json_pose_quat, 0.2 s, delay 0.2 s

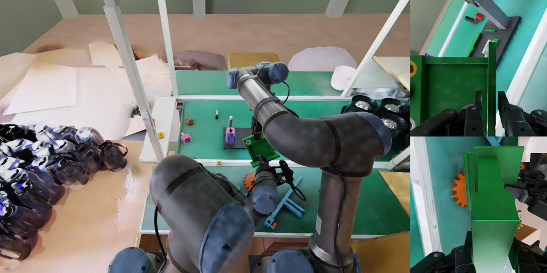R 517 -204 206, -65 8 -76, -76 2 65, 37. L 422 -247 155, 83 -25 -51, -56 -43 -70, 20. Camera -85 -1 914, 65 2 -76, 3 -100 -1
{"right": {"position": [0.517, -0.204, 0.206], "rotation": [0.220, 0.645, -0.680, -0.268], "gripper": 0.037}, "left": {"position": [0.422, -0.247, 0.155], "rotation": [0.161, -0.704, 0.507, -0.470], "gripper": 0.020}}

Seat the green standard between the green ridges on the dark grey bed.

{"right": {"gripper": 0.000}, "left": {"position": [0.383, -0.235, 0.181]}}
